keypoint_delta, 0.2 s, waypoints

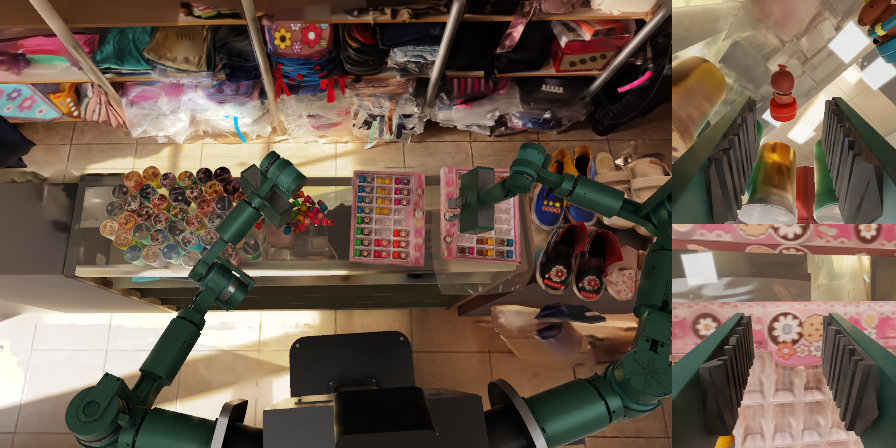R 309 1171 407, -21 97 14, 6 -13 99, 34. L -207 1203 404, -19 98 -9, 67 7 -74, 32. Camera 1272, -1 95 30, 100 1 0

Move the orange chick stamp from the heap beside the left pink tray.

R500500500500501495500500504 L498507498496499502502500496
